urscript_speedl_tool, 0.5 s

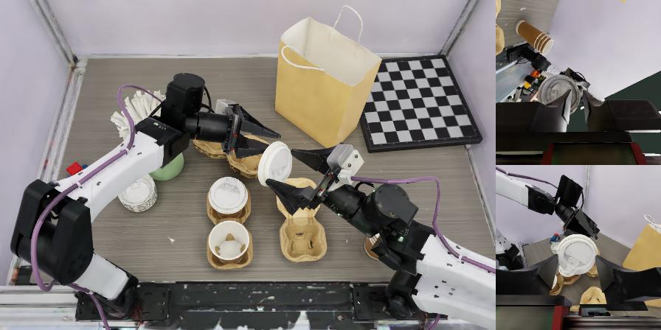R 65 670 372, -79 -17 58, 59 0 81, 77. L 41 662 427, 97 24 1, 19 -78 60, 25. Camera 951, -1 87 49, 100 1 0

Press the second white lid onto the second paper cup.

speedl(in_tool([0.003, -0.008, -0.024, 0.00, -0.10, -0.01]), a=5) # right
rq_move(34) # right
speedl(in_tool([0.036, -0.007, -0.078, 0.12, 0.05, 0.26]), a=5) # left
rq_move(179) # left
